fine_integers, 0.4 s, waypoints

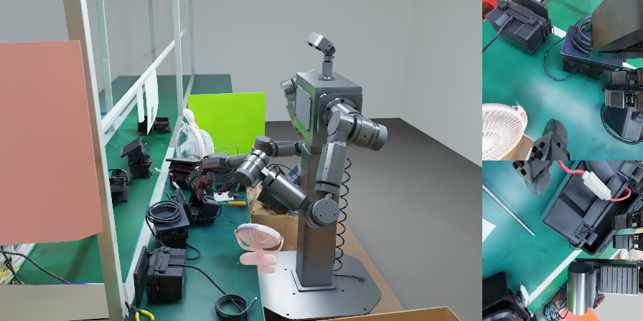R 468 -62 122, 41 -2 -91, -90 -16 -40, 108, tips -59 -35 150, -94 -156 147, -71 -179 144, -6 -90 64. L 439 202 206, -7 25 -97, 85 -50 -19, 76, tips -58 70 137, -72 152 129, -53 184 130, -11 105 33. Camera 529 1772 906, -10 -93 -34, -99 11 0
46756,-6208,12217,-21549,18497,-4823,10765,-5943,-3545,15044,-9371,-15650,14731,-7076,-17851,14415,-559,-8991,6371,43928,20203,20570,-25202,-14132,-876,7632,-5819,6997,13734,-7247,15234,12919,-5319,18383,12972,-1092,10476,3280

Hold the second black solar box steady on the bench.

47772,-6193,10961,-22074,18380,-4623,10991,-5919,-3568,15034,-9324,-15581,14732,-7041,-17796,14419,-557,-8996,6388,43951,20208,20577,-25201,-14114,-857,7744,-5817,7009,13726,-7277,15294,12930,-5331,18405,12970,-1109,10478,3228
